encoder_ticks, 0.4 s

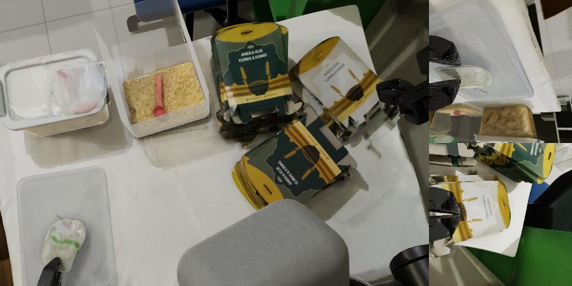R joints 16 -44 -30 -132 -39 80 22, 397 -407 161, 56 17 -81, 29 -96 0, 0. L joints 135 85 48 -112 154 -18 -54, 188 399 36, 80 -32 -50, 46 -20 86, 21. Camera 147 35 1136, 21 -5 -98, -23 -97 0
2225,1544,1706,548,1607,2958,2293,0,3586,3020,2595,769,3802,1846,1438,21

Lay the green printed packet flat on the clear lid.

2225,1544,1706,548,1607,2958,2293,0,3608,2981,2575,770,3781,1864,1390,24
